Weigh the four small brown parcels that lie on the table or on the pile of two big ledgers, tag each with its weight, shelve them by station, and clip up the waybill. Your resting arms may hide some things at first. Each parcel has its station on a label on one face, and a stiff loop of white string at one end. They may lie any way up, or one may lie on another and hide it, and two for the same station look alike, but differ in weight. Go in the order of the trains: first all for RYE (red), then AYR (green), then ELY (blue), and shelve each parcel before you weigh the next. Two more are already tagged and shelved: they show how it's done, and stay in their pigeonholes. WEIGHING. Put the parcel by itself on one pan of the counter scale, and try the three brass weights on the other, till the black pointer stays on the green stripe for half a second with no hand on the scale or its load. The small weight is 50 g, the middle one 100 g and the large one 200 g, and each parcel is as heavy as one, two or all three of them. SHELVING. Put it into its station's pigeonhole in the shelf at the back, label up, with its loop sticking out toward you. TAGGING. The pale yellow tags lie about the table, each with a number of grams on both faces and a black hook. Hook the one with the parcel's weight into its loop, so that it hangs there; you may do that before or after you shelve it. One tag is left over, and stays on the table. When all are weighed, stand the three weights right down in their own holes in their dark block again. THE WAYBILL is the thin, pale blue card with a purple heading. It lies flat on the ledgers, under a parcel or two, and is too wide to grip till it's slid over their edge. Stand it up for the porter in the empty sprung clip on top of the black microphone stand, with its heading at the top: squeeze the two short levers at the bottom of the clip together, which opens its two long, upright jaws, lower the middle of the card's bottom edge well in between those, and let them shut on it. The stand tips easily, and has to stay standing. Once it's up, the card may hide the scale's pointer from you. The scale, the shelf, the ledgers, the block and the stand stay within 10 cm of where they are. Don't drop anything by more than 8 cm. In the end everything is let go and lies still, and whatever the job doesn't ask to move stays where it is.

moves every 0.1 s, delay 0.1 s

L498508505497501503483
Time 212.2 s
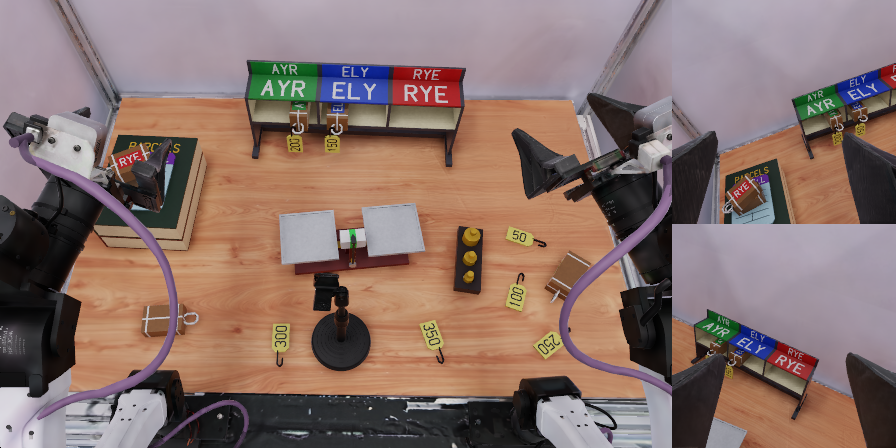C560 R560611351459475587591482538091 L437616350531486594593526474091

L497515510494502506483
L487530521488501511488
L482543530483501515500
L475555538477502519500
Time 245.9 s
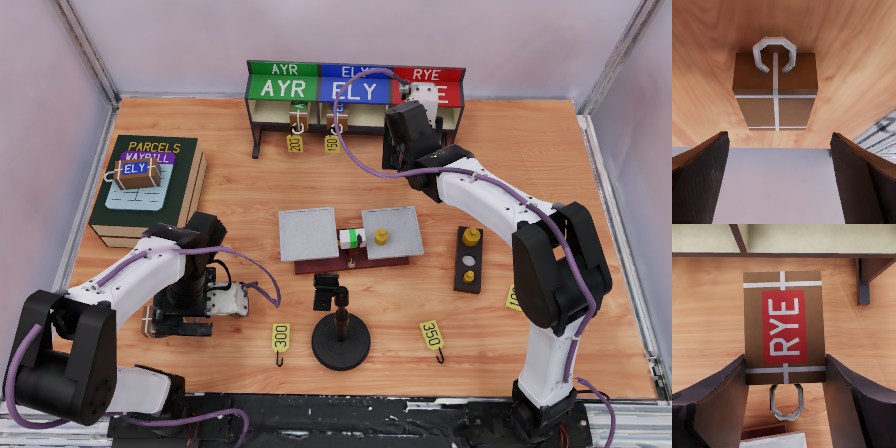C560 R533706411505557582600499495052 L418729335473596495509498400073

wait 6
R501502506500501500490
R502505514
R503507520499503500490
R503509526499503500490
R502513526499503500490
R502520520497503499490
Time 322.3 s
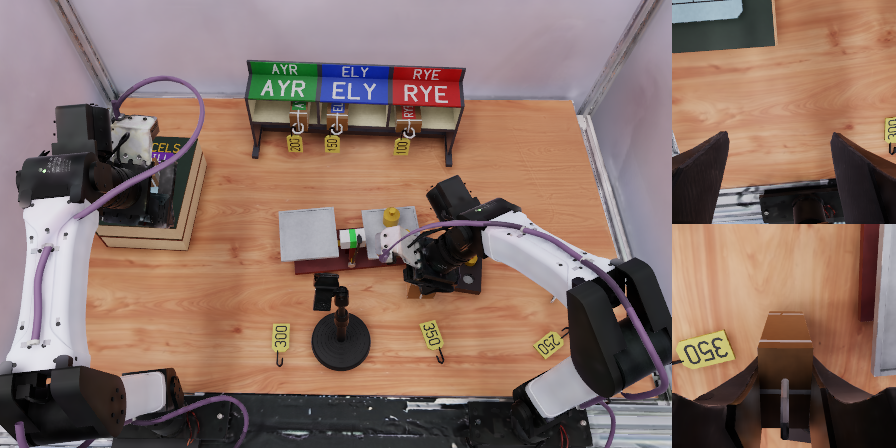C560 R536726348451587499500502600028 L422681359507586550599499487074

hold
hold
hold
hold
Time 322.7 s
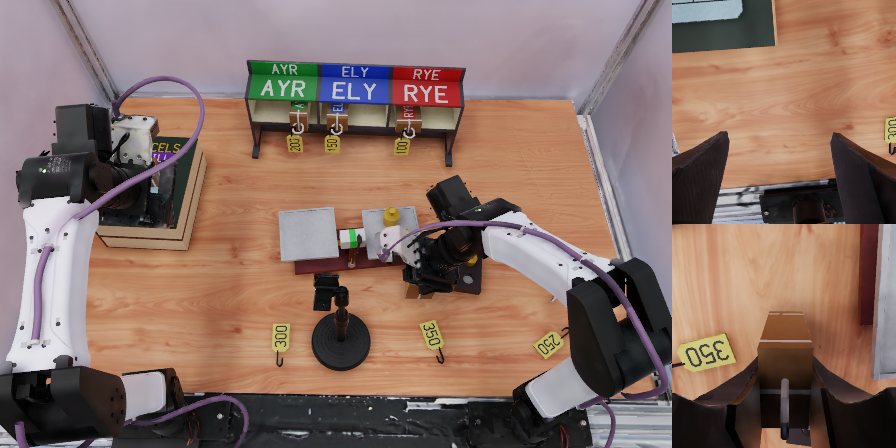C560 R536726349450587499500502600028 L422681359507586550599499487074

R501507503501501498490
R501514504
R502518502500501498490
R504520498498501497490
R504513498499501497490
R503507500
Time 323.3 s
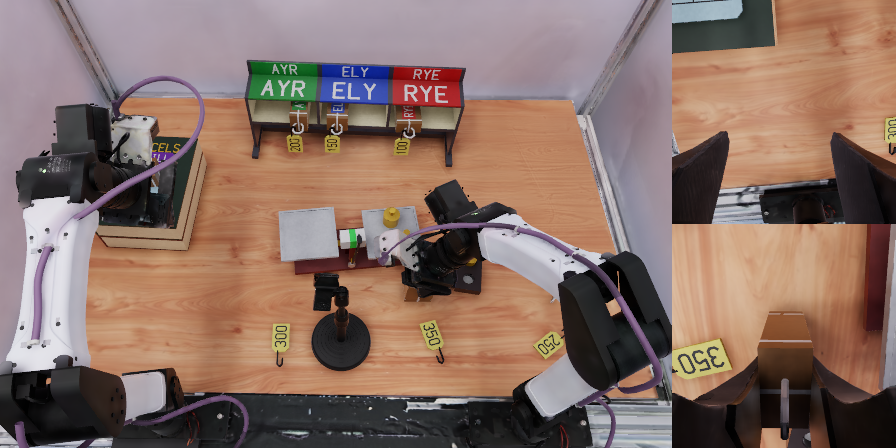C560 R536730348450587498500503600028 L422681359507586550599499487074

R502503502
R502503501
R503503500500501498534
R503503500500501498534
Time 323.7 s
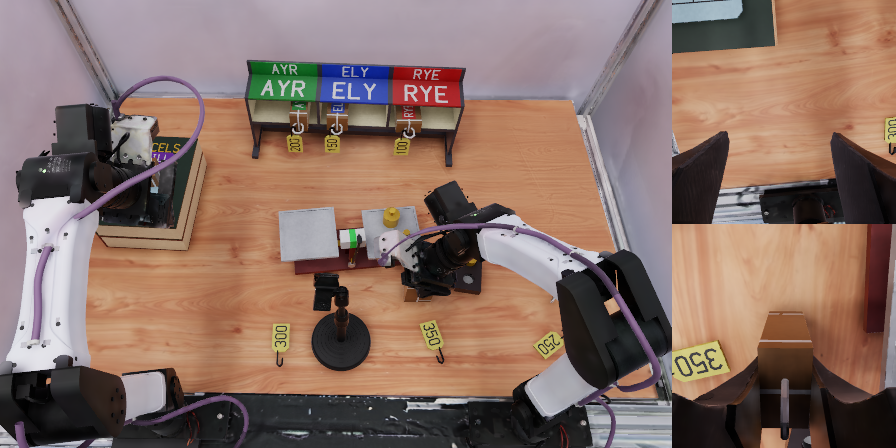C560 R536731349450587498500502600030 L422681359507586550599499487074

R503503499499501498529
R504503498
R504503498
R504503498
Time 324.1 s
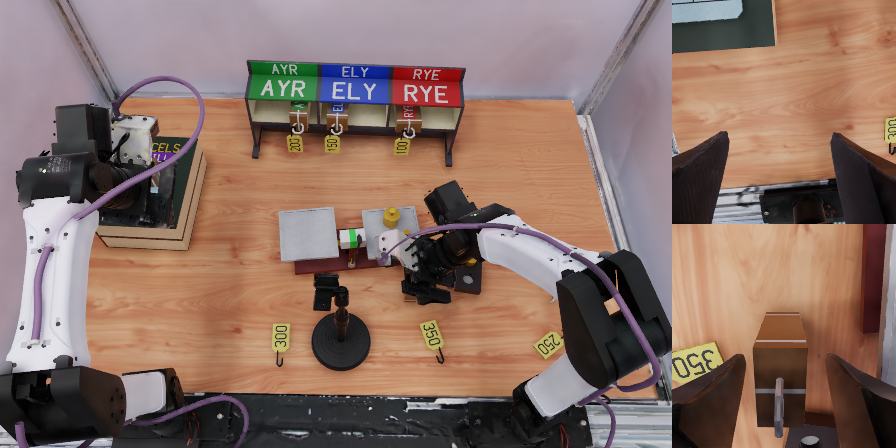C560 R536731349450586499500501600061 L422681359507586550599499487074

R503503498
R509493493496501497512
R515483489494502496512
R517472491492514493509
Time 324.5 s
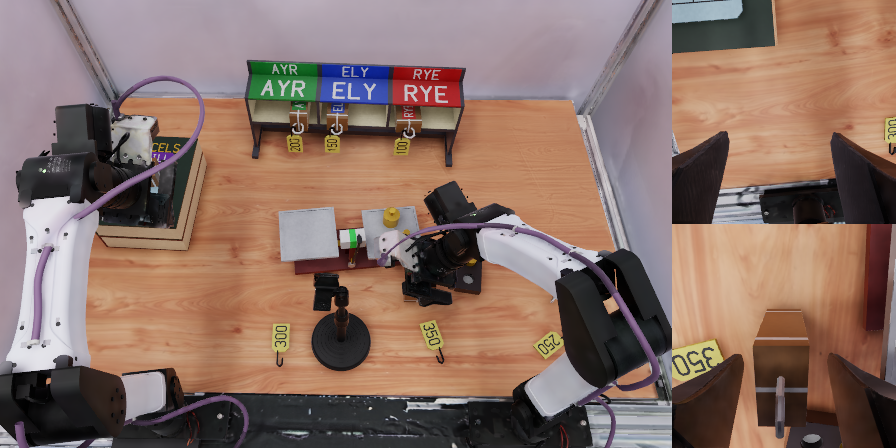C560 R537732348452588497501503600068 L422681359507586550599499487074

R515462498493524490500
R510457502493535488500
R509458502491543486500
R508463499488547485500
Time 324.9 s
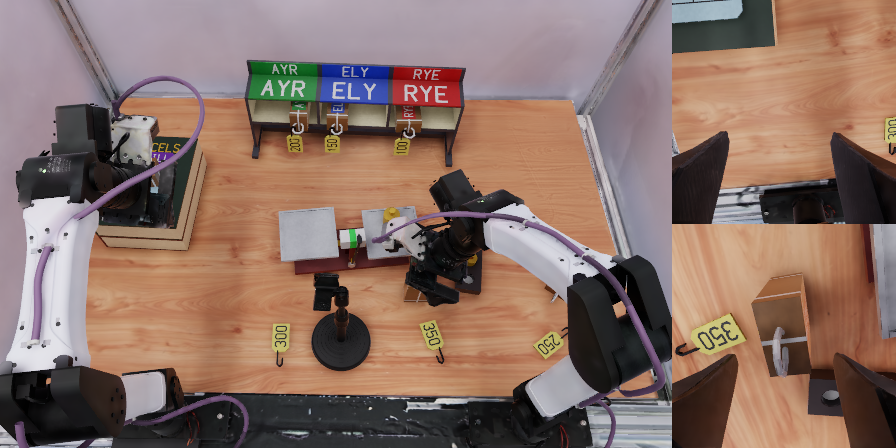C560 R542724348460592500523510597072 L422681359507586550599499487074

R505467496487549485500
R502473495486549484500
R501479494485550484500
R498486496485550484500
